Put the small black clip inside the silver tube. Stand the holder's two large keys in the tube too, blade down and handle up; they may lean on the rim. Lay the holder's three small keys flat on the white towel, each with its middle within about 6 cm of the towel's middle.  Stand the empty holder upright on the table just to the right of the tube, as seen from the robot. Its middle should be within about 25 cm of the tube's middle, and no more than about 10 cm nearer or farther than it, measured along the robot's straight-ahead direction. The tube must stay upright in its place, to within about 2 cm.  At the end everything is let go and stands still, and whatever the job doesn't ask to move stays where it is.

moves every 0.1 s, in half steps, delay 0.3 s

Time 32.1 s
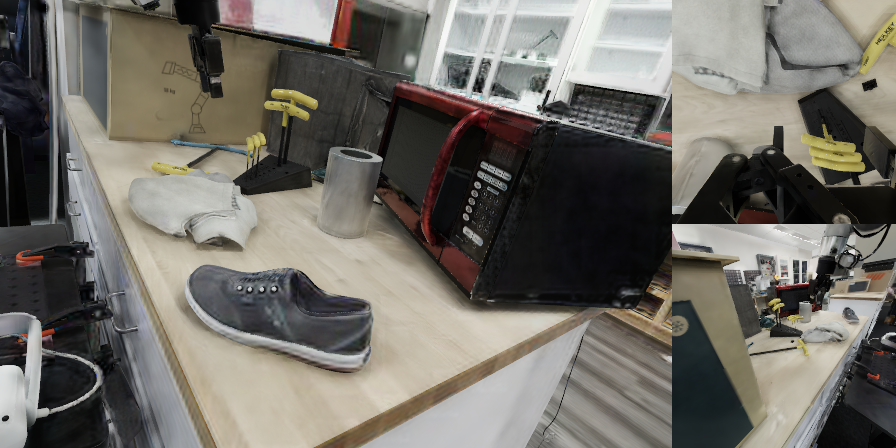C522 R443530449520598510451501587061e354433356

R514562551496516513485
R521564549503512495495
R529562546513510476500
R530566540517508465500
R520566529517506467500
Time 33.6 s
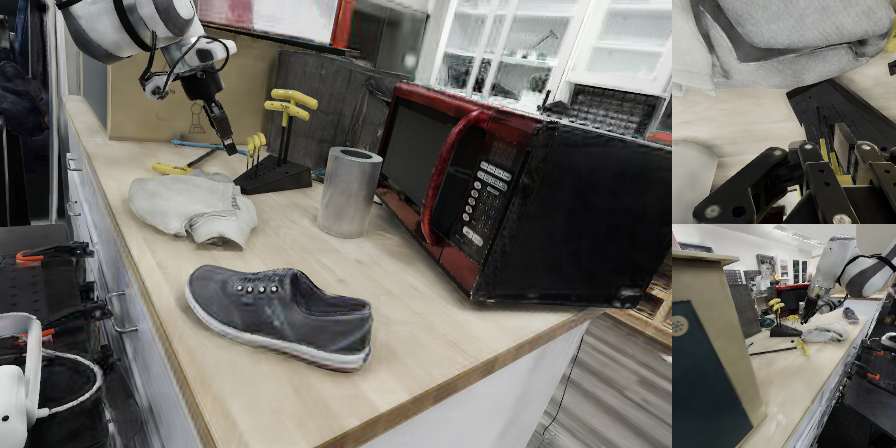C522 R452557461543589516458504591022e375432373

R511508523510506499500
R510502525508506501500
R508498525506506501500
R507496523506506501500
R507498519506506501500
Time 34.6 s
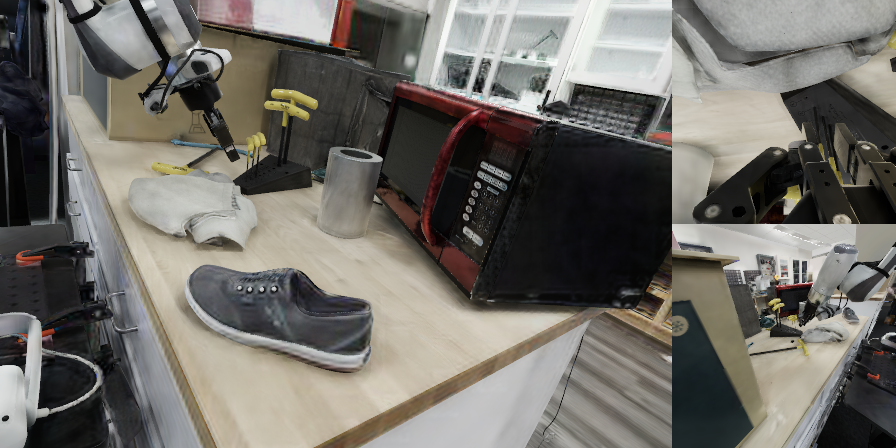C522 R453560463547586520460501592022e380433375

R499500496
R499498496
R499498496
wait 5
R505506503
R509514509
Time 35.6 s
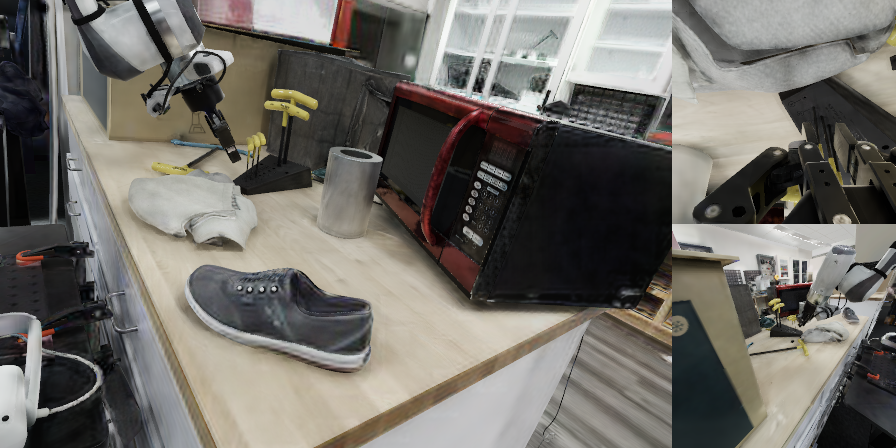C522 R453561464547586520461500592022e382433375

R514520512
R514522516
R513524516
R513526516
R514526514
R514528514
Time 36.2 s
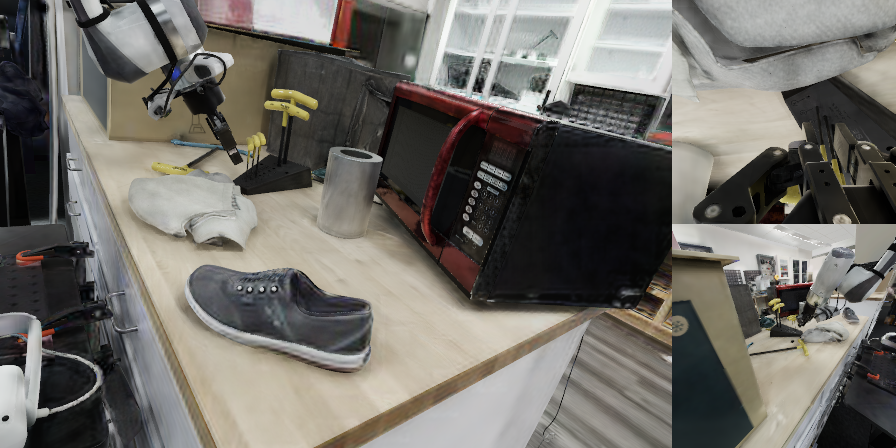C522 R455562464549585519461502592022e384434376

R514526512
R512522510
R509516509
R507512507
R505510505
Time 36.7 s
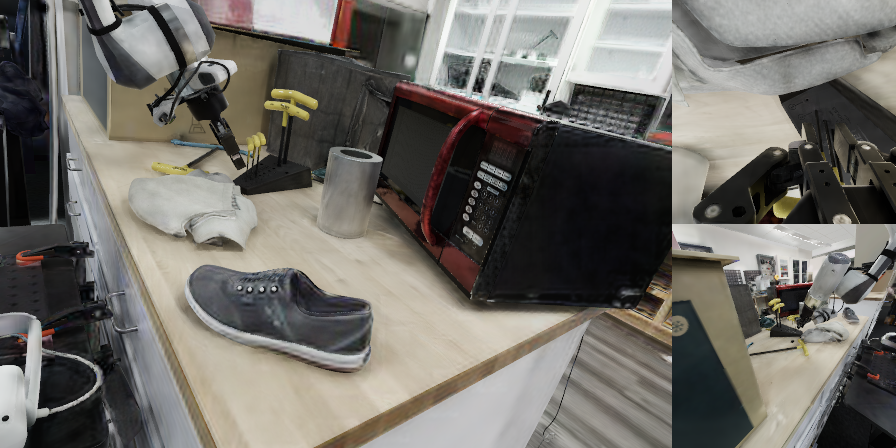C522 R456565465549585519461502592022e389435377

R505510503
R503510504
R503508504
R503506504
R501504504
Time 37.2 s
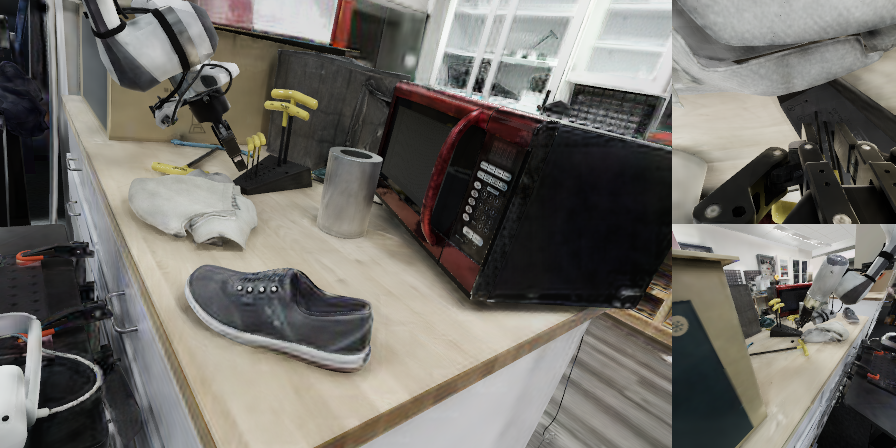C522 R457566466548585519461501592022e391435377

hold
hold
hold
hold
hold
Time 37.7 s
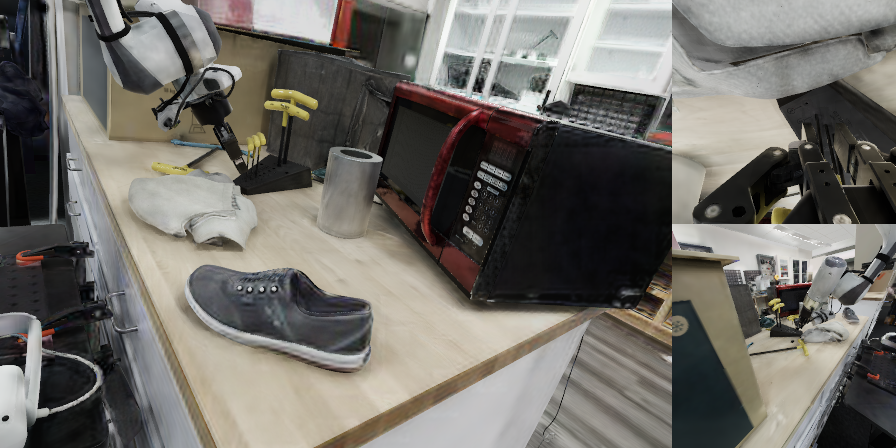C522 R458567466547586519461501592022e392436377

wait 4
R498498500500500500478
R498498500500500500478
R498498498500500500480
R500498498500500500490
hold
hold
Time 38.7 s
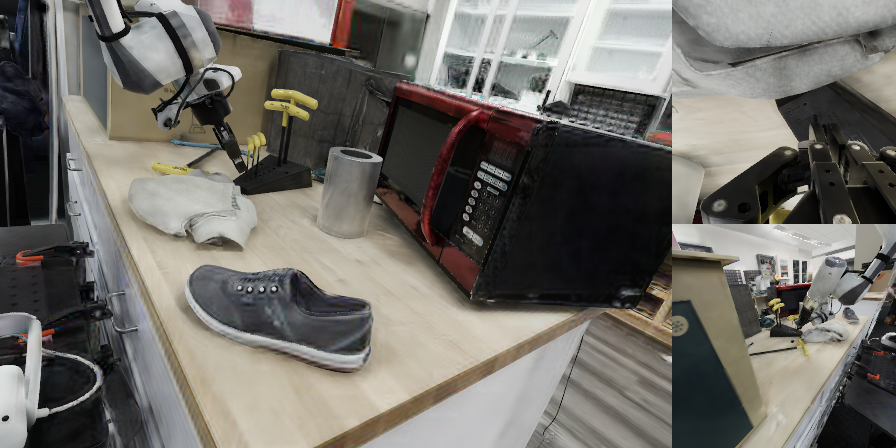C522 R457567466547586520461501592005e392436377

hold
hold
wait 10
R498500498500500500522
R498500498500500500522
R500500500500500500520
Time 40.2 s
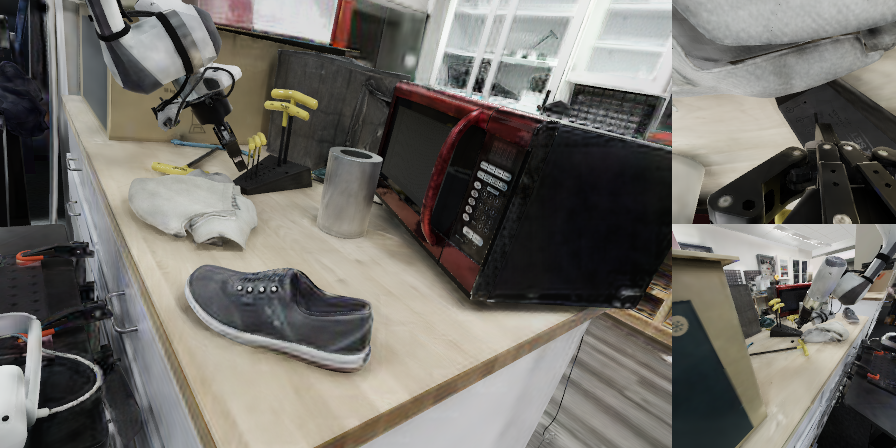C522 R457566466547586520461500592000e392436377

R500500500500500500510
hold
hold
hold
hold
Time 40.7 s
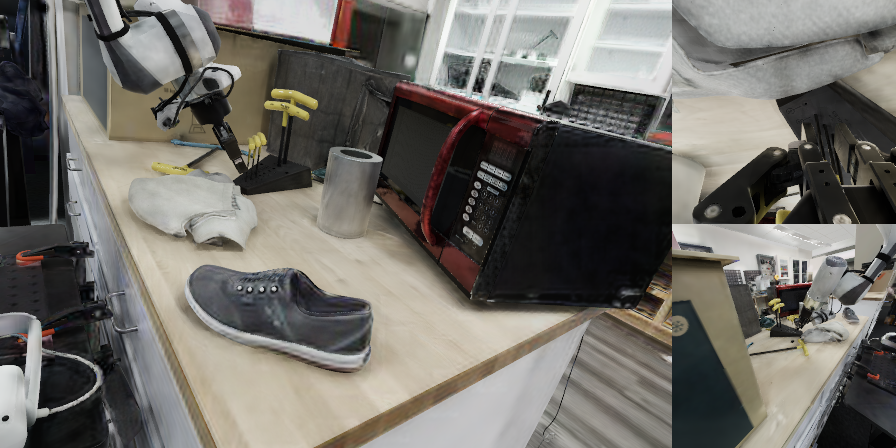C522 R457566466547586520461500592022e392436377

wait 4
R502504500
R504510499
R506512499
R506518501
R508522503
R507524503
R505522505
R505518509
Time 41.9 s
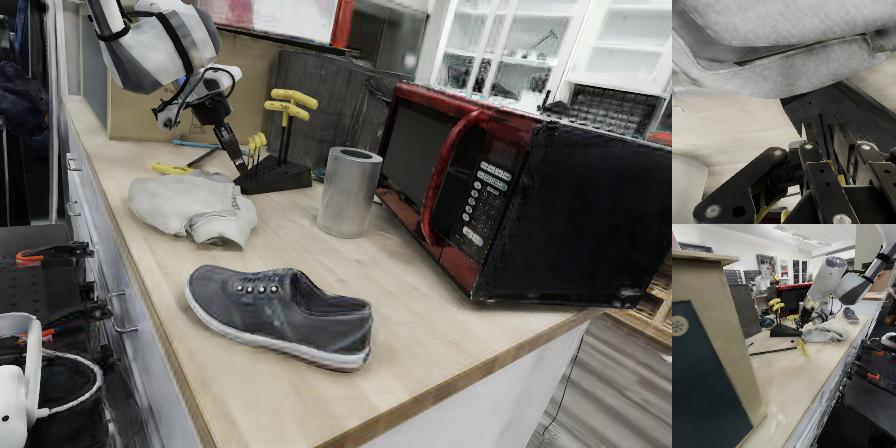C522 R458567465548586519461501592022e392436377

R504514512
R504512514
R506510513
R506510511
R507508509
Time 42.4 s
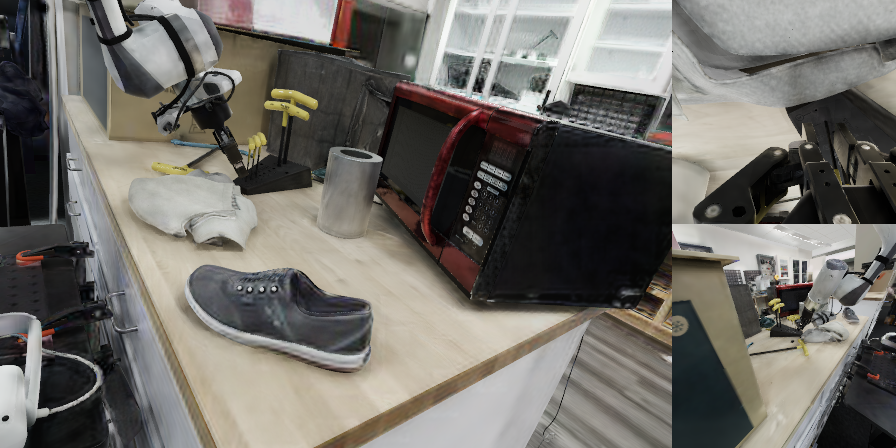C522 R458568464547586519461501592022e394436377

R507504505
R505502503
hold
hold
R499498496
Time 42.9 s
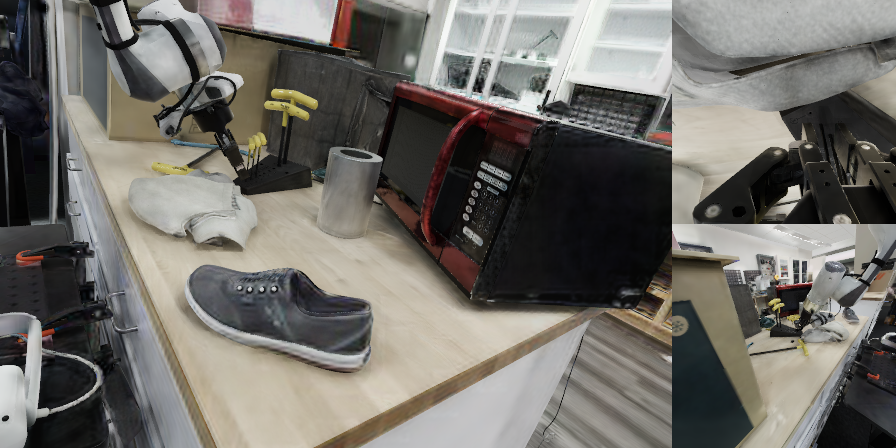C522 R458570466547586520461500592022e396437378

R499498496
R499496496
R499496496
R500496498
R500496498
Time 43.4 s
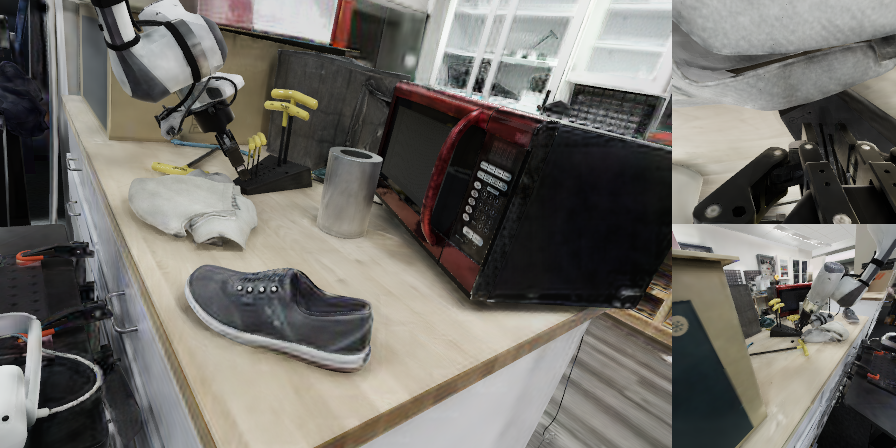C522 R459570466547586520461500592022e397437378

R500496498
R500496498500500500478
R500496498500500500478
R500496498500500500481
R500498498500500500490
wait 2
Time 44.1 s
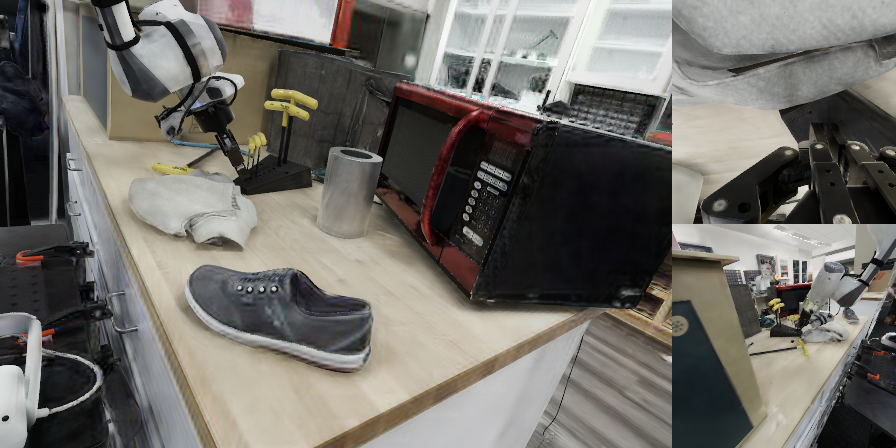C522 R459570466547586520461500592006e397437378

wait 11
R498486498
R498474498
R498460498
R498452498
R493436497
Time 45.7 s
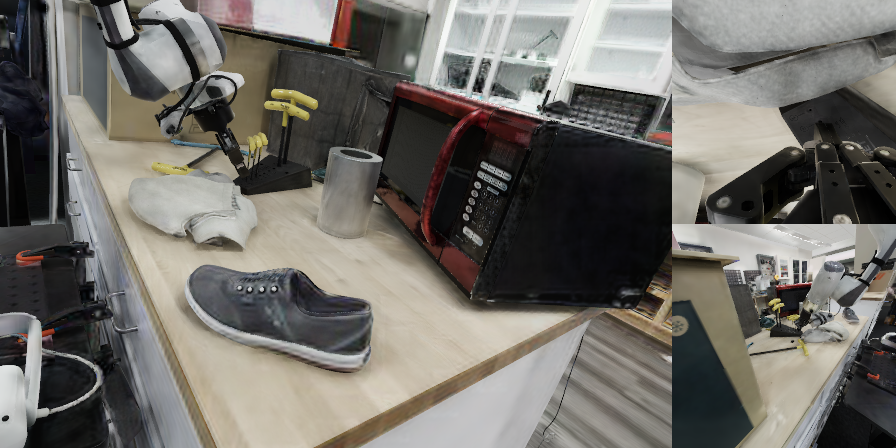C522 R459569466547586519462500592002e395437378

R491424495
R471428484494488499498
R452434475488480498498
R441452468478470499498
R435466469470462500498
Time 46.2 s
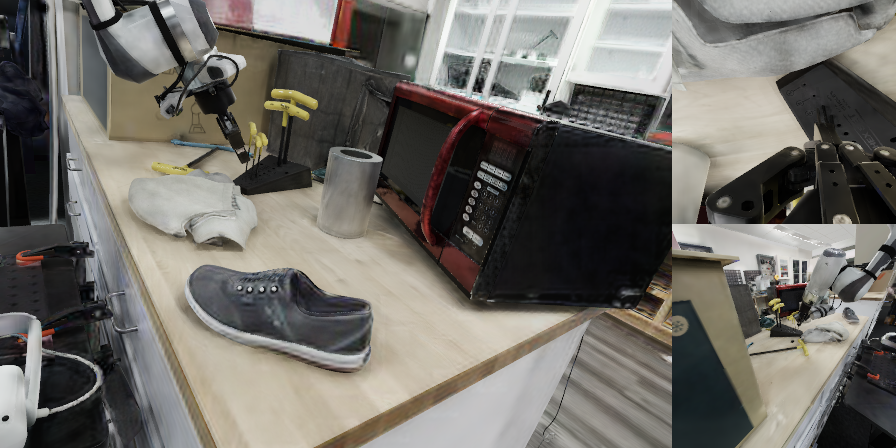C522 R458560466546587519463500593002e386434376

R446474461464458501498
R455480458462456502498
R471482452462456504498
R480486446460456506498
R486486443460456506498
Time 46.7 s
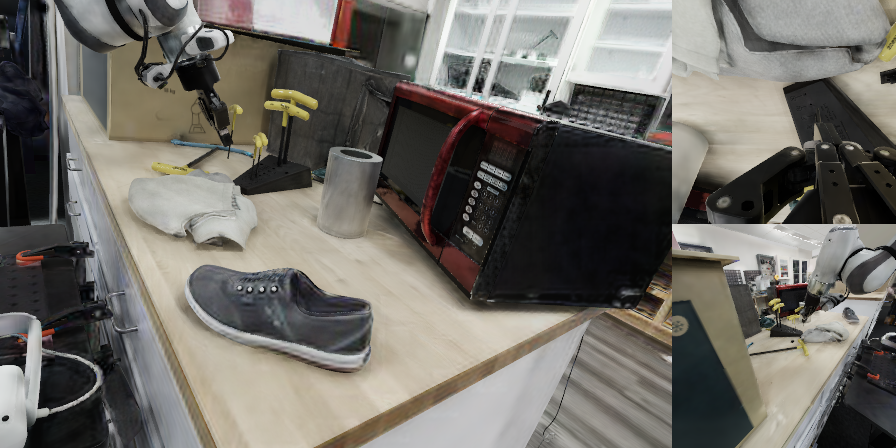C522 R448553461542590513447512584002e369432371

R490486443460454506498
R490486443460454506498
R489484441461454508498
R487484441461456508498
R489484441461456508498
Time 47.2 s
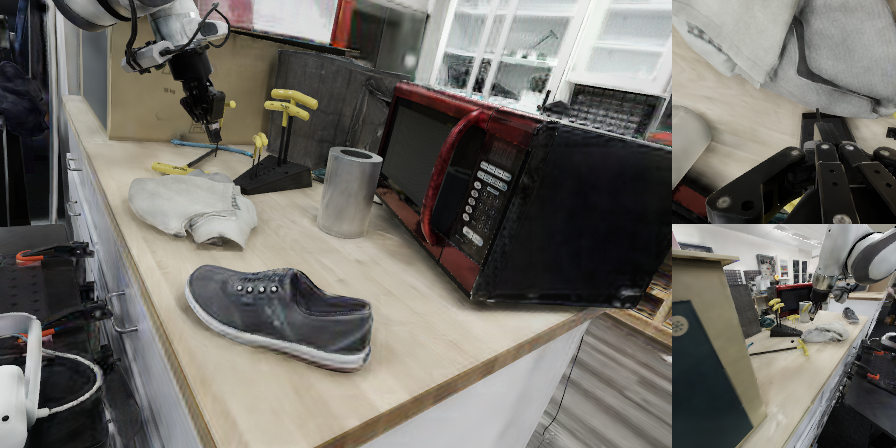C522 R445550450537593501427528562002e363432365

R490486443461454508498
R492488443461454508498
R494492442461454508498
R497494442460454506498
R503496441460454504498
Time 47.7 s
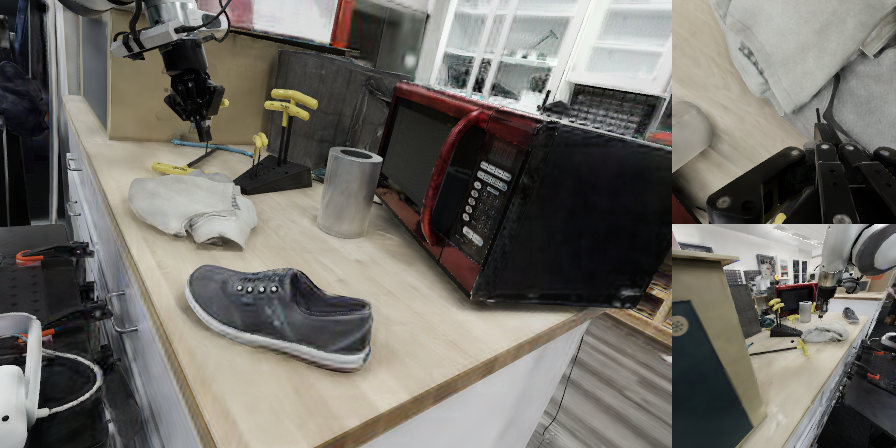C522 R443548438534593488413536533002e359432360

R506496443458454504498
R508498442458452504498
R510500444458452504498
R512504444460452504498
R514506443460454504498
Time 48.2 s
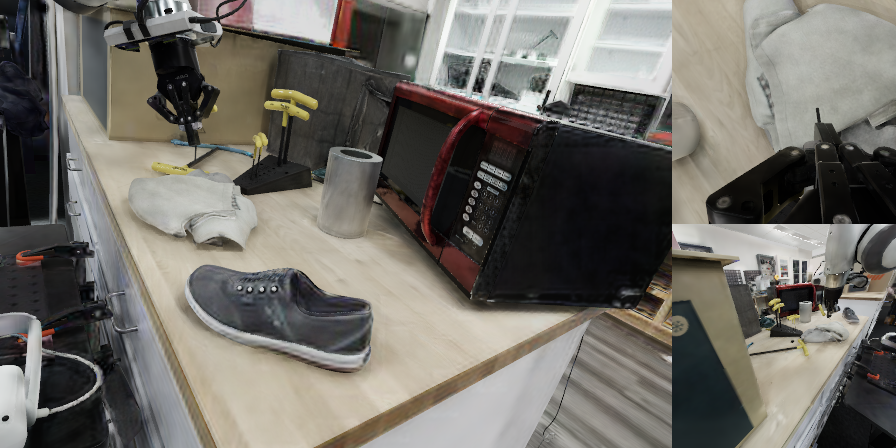C522 R442548427535590475407536501002e357433357

R514508443460454506498
R516510445458454506498
R518512447458452504498
R519512449460452504498
R519514449460452504498
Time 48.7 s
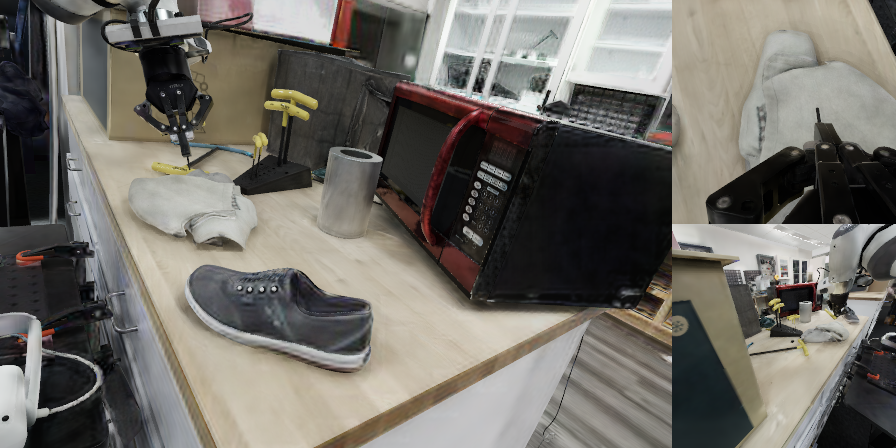C522 R443550415539584463409529469002e356433356

R519514449460454506498
R519514451460454506498
R520514455460454506498
R518508469470464502498
R517512481478474501498
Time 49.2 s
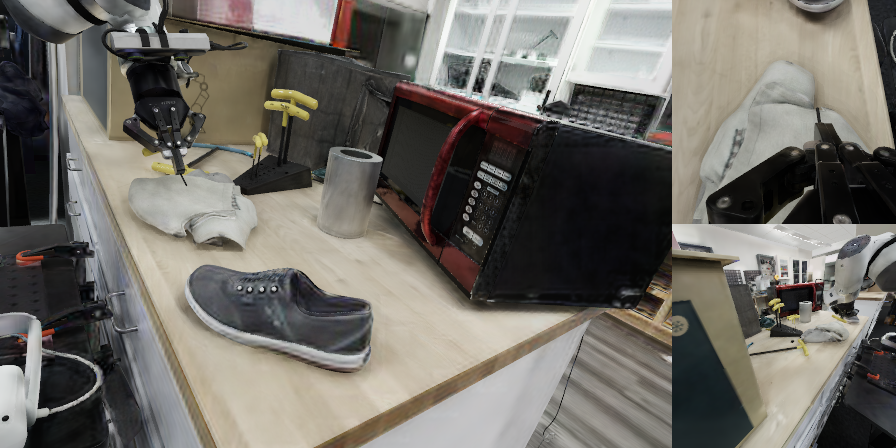C522 R444554404547576455421514441002e356433356

R517514491486480500498
R518518497488482502498
R517516504492486501498
R516518512496488503498
R516522516498492502498
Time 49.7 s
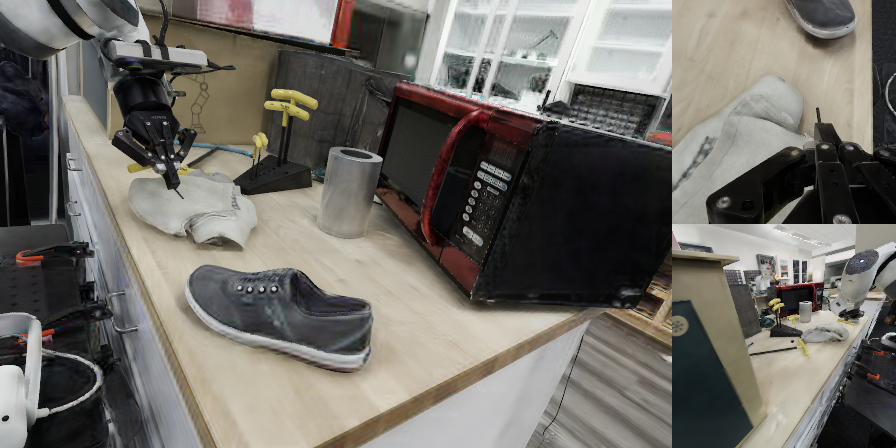C522 R445557397553570452431502428002e356433356

R517524518500492502498
R517528518500494500498
R517528518
R515526520
R515520520
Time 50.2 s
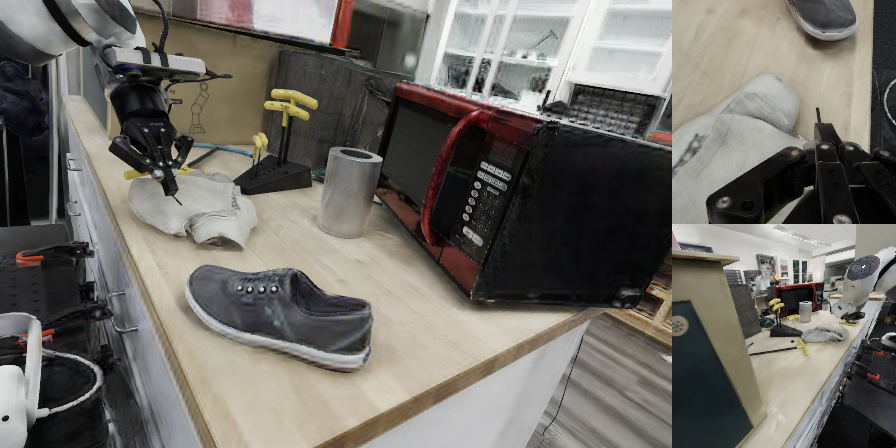C522 R445560395554569451433499425002e358432357

R515514522
R517510522
R518508524504496497498
R518508524504496497498
R515506520
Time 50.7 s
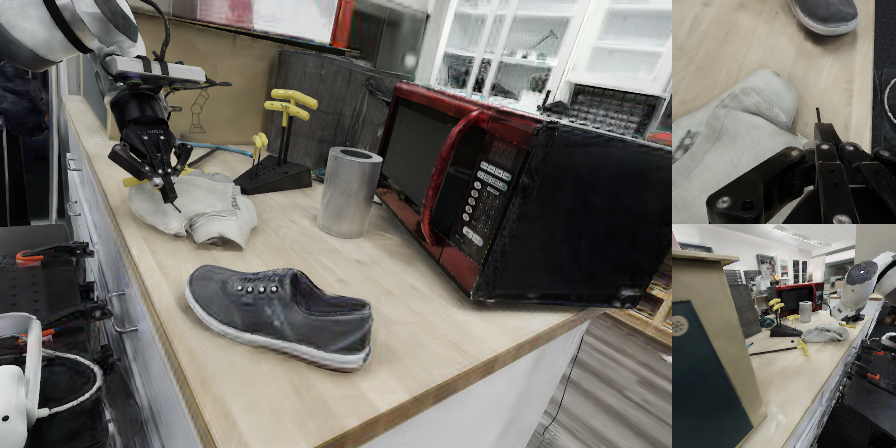C522 R445562395553569451434498425002e360432360

R511504517
R508502511
R503500506
hold
hold
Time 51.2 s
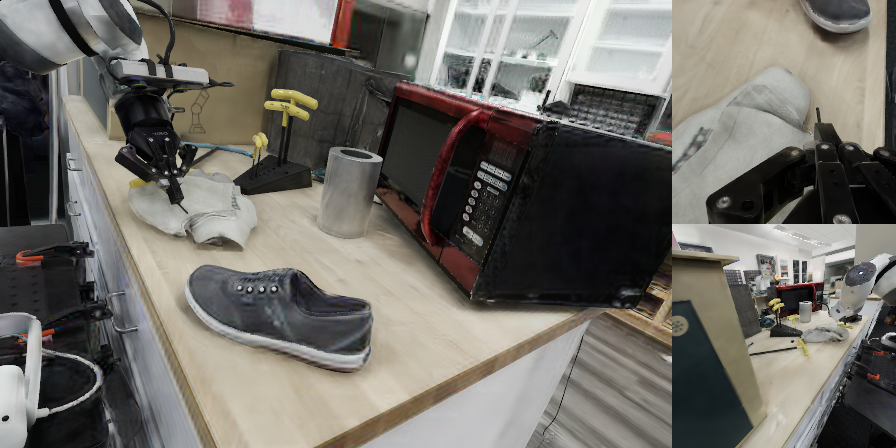C522 R447563397555569453435500424002e362432361

R500498498
R499498496
R499498496
R499498496
R499498496
R497498496
R497498496
R497498496
R497498496500500500514
R497498496500500500514
R497498496500500500513
